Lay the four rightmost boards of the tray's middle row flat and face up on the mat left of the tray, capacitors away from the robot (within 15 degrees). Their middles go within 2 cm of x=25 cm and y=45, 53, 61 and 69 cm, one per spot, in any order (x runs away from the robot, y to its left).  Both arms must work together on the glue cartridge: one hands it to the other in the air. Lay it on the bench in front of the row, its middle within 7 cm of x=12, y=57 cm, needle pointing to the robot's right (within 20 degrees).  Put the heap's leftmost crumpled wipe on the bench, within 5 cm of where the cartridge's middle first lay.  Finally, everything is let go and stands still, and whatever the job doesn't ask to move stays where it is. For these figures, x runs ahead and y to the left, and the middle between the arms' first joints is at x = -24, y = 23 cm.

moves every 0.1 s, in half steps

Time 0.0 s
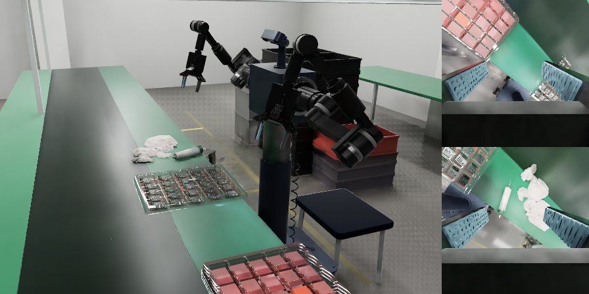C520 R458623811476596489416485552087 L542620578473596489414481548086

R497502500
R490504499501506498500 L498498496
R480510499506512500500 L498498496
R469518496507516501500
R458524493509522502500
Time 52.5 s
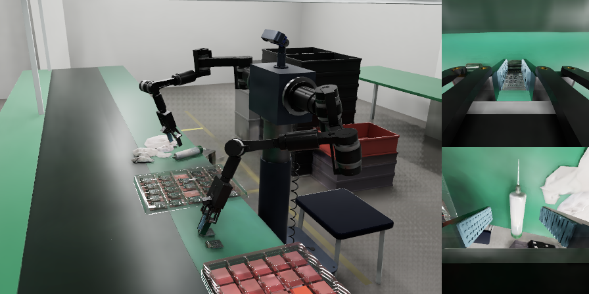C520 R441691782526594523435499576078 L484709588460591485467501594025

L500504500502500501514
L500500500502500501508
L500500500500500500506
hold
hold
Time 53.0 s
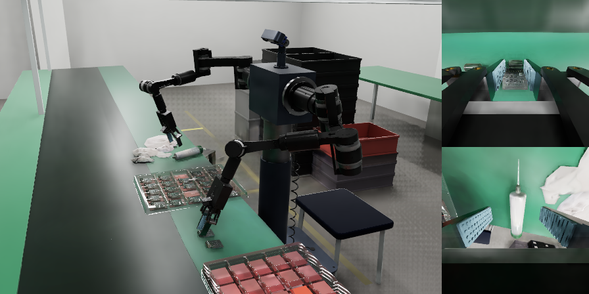C520 R441691782526594523435499576078 L484709588460591486467500594033

hold
L500484500
L500470500
L497454513
L492442527
L489446540
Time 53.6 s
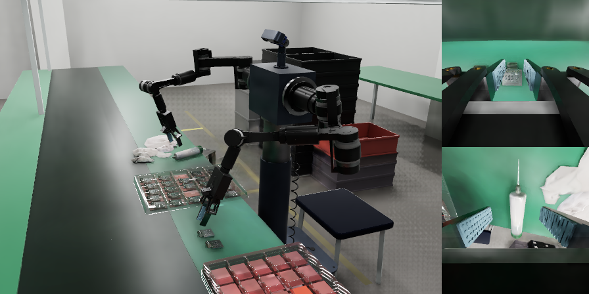C520 R441691782526594523435499576078 L483699592460591485466500594033

L486454549
L491476529
L496494507
hold
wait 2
L497502503
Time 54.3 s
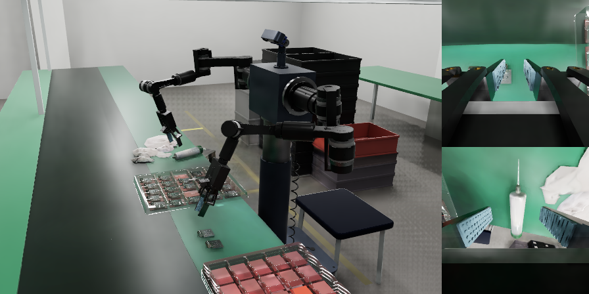C520 R441691782526594523435499576078 L481695597460591486467500594033

L489504509
L479506518
L468508533
L459508547500500497500
L452510559
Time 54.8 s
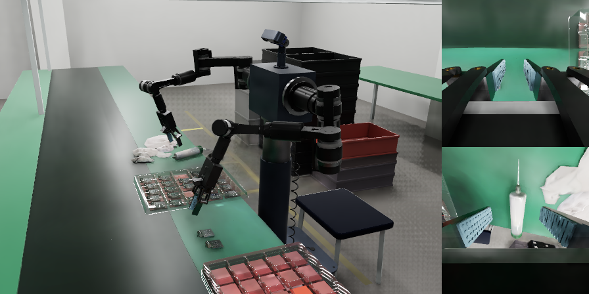C520 R441691782526594523435499576078 L473697605461591485466501594033

L448512572
L445512585500502497500
L446512599
L449510613
L456508621
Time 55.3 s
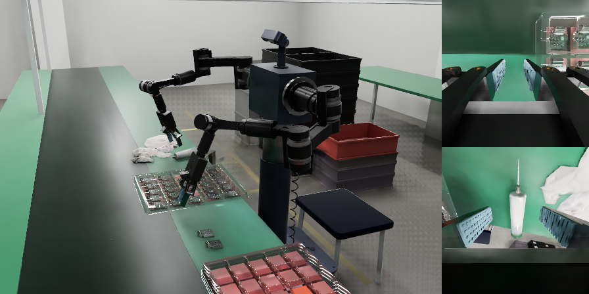C520 R441691782526594523435499576078 L461699626462591485466501594033

L462508629
L469506632
L479504636
L491500635
L499498629
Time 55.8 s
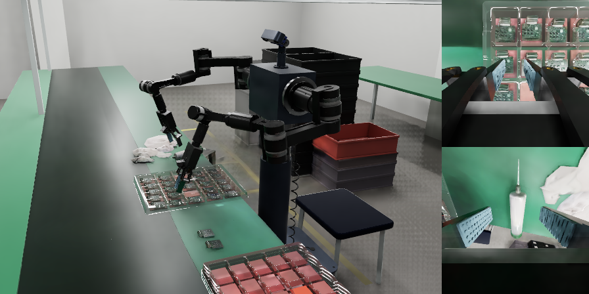C520 R441691782526594523435499576078 L453701664462591485466501594033

L505498622
L510496613500502503500
L513494594
L513496573
L511496555
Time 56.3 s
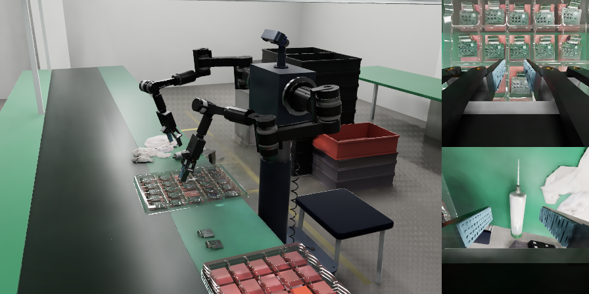C520 R441691782526594523435499576078 L456700688461591486467501594033

L506498532
L502500513
hold
hold
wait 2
L503510500
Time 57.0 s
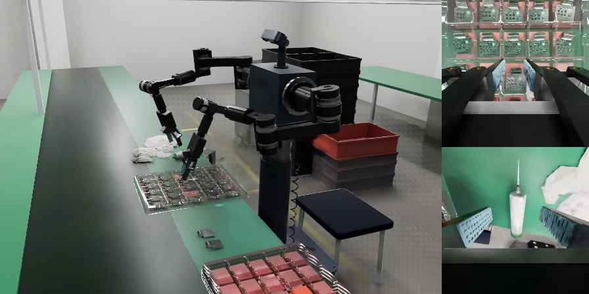C520 R441691782526594523435499576078 L457700691461591486467501594033

L507532501
L507536504
L503518503
L502504501
hold
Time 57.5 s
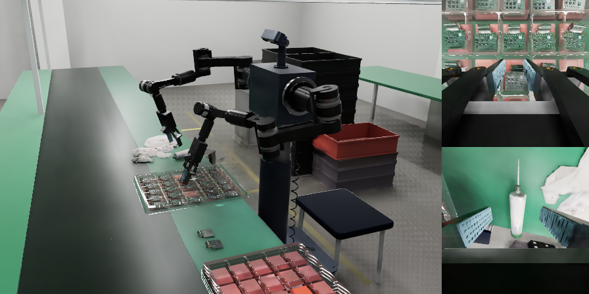C520 R441691782526594523435499576078 L458705691461591485467501594033

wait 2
L500500503500502503500
L499500504
L500506503
L500508500
L500506500
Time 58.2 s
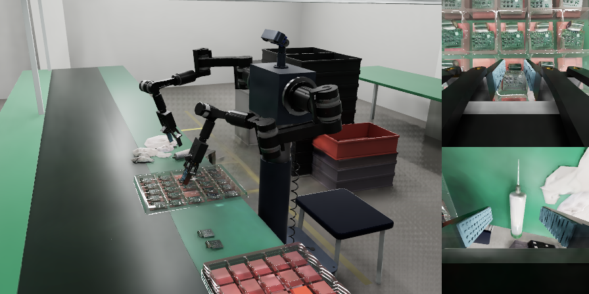C520 R441691782526594523435499576078 L458706692460591486468500595033

L499506502
L500506503
L500506503
L500506503
L499506502
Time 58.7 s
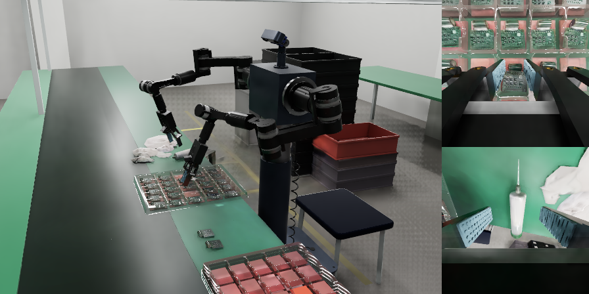C520 R441691782526594523435499576078 L458707692460591486467500594033

L499504502
L499504502
L500504500
L500504500
L500506500
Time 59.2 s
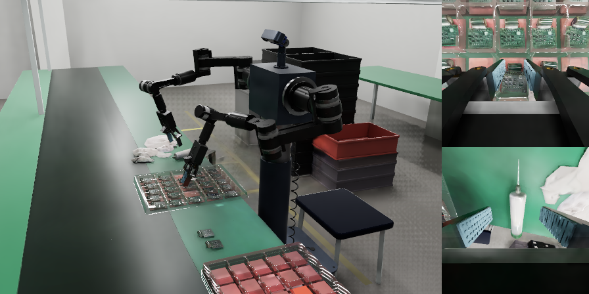C520 R441691782526594523435499576078 L458709692460591486467500594033

L499506502
L500504500
L500504500
L500504500
L499504502
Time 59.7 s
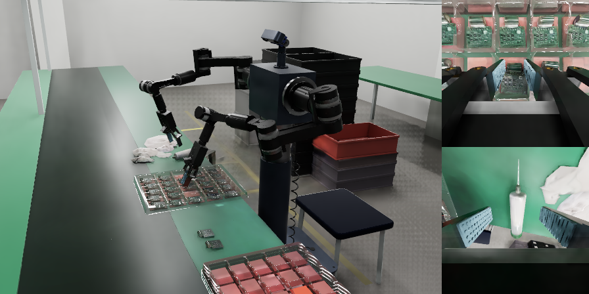C520 R441691782526594523435499576078 L458710692460591486467500594033

L499504502
hold
hold
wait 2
L500500500500500500485
L500500500500500500485
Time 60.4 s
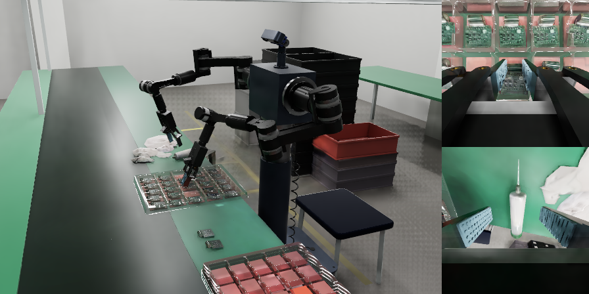C520 R441691782526594523435499576078 L457710692460591486467500594026

L500500500500500500491
L500500500500500500493
L500500500500500500493
L500500500500500500493
L500480500
L500460500
L504438480
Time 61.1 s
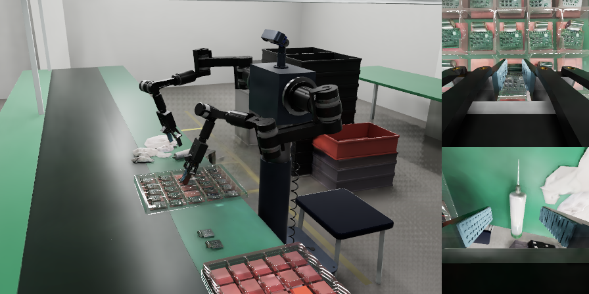C520 R441691782526594523435499576078 L458704692460591487468500595026

L509420460
L507428443
L510442437
L506470460
L501494487
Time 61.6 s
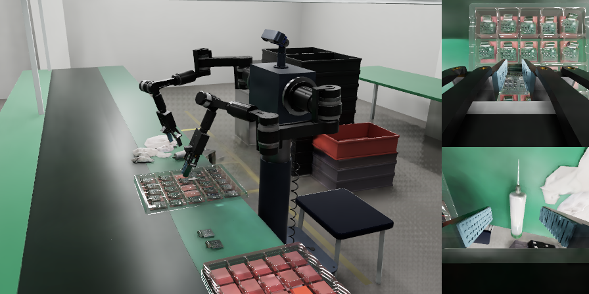C520 R441691782526594523435499576078 L460691680460591486467500594026

hold
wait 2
L498502493
L495506472
L492514448
L490520420501500498490
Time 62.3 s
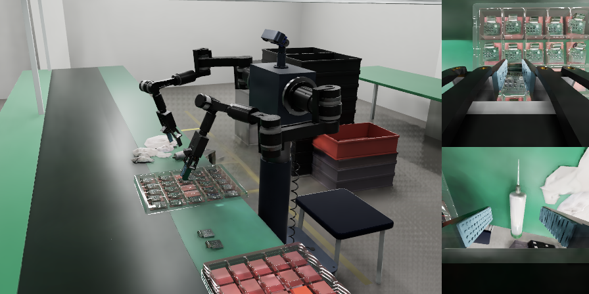C520 R441691782526594523435499576078 L459693673460591486468500595026

L493524398
L498528381503498500490
L508532372
L519534363
L528534365
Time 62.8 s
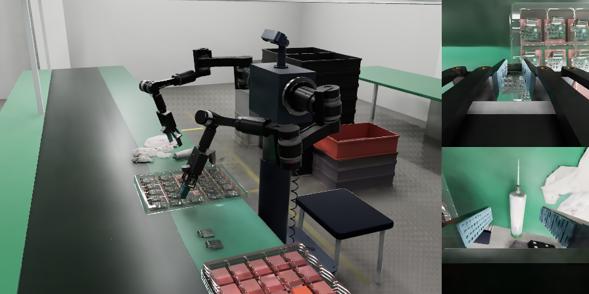C520 R441691782526594523435499576078 L461701641460591488468499595026

L537530370500496500490
L546528378
L548524388
L547518403497496500490
L542514425
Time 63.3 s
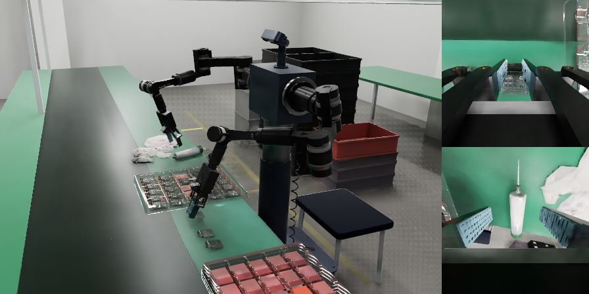C520 R441691782526594523435499576078 L472707612460591486466500594025

L533510447
L520506467
L508502488
hold
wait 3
L500504500
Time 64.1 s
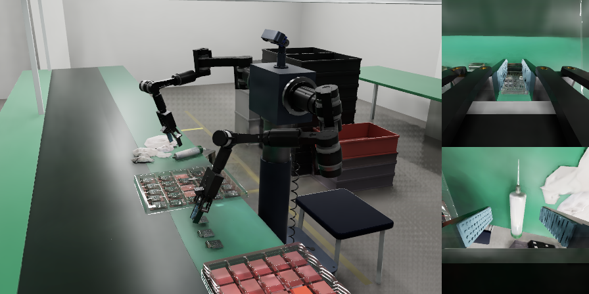C520 R441691782526594523435499576078 L476708607460591486466500594025

L500510500
L502512501
L502510501
L500510500
L500510500499500502490
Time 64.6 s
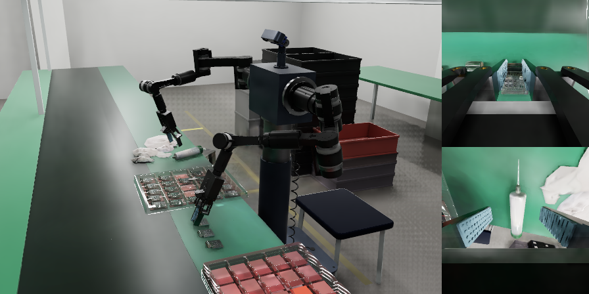C520 R441691782526594523435499576078 L476711606460591486466500594025

L500506500499500502514
L500502500500500500508
L499500502500500500506
hold
hold
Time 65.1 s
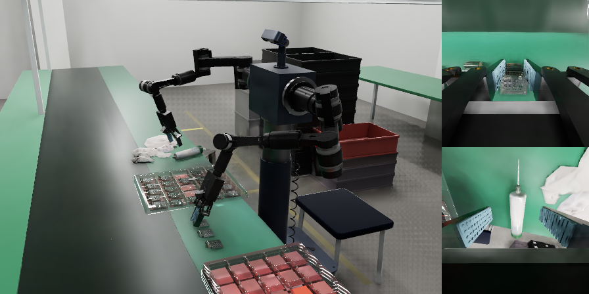C520 R441691782526594523435499576078 L476711607460590485466500594033

hold
L502482501
L502464501
L494446522
L489434540
L485438553
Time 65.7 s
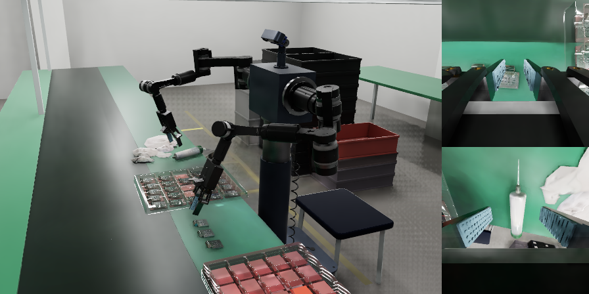C520 R441691782526594523435499576078 L475699612460591485466500594033

L484448558
L491472535
L498492509
hold
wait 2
L497502503
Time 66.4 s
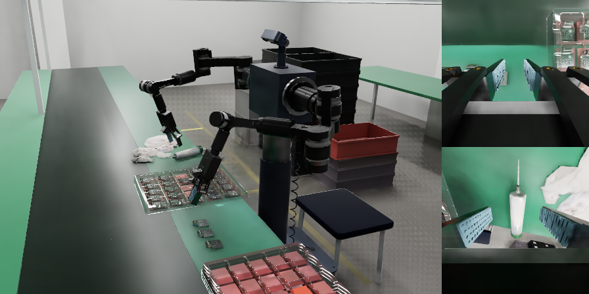C520 R441691782526594523435499576078 L473694619460590486467500594033

L487504515
L473506527
L462508547500500503500
L453512563
L449514580503502503500
